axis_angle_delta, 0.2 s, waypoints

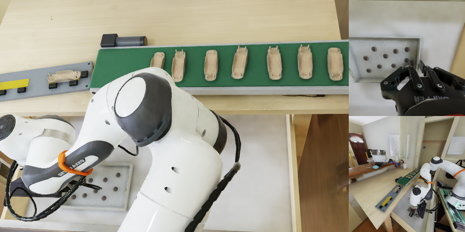R 449 242 -188, -1 -1 -100, 26 96 -1, 25. Camera -48 -193 848, 52 6 -85, -17 -97 -17

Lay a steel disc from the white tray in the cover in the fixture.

position: 0.3 0.3 0.4; rotation: 0.63 -0.78 0.01 1.0; gripper: 2.4
